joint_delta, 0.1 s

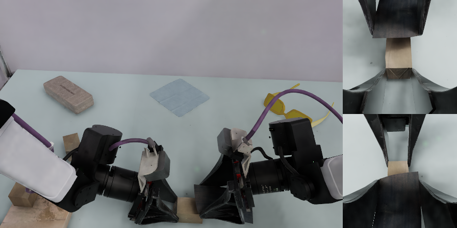R joints 19 105 44 16 -64 -39, 289 -49 62, -1 95 -31, 100 0 -4, 61. L joints -27 114 43 33 58 32, 287 12 26, 0 -95 -32, -100 0 1, 38. Camera -34 7 565, 75 3 -67, 5 -100 1

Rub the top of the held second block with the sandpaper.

R506505499504501499482 L500500500500500500462
